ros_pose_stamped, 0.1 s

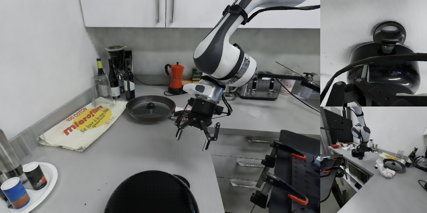R 438 145 139, -2 59 -81, -99 -12 -7, 88. Camera 273 527 492, 54 -71 -45, -79 -61 1
pose: {position: {x: 0.4379, y: 0.1445, z: 0.1385}, orientation: {x: -0.720, y: 0.620, z: 0.211, w: 0.229}}
gripper: {position: 0.0878}

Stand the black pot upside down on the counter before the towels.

pose: {position: {x: 0.4373, y: 0.1439, z: 0.1408}, orientation: {x: -0.720, y: 0.620, z: 0.212, w: 0.228}}
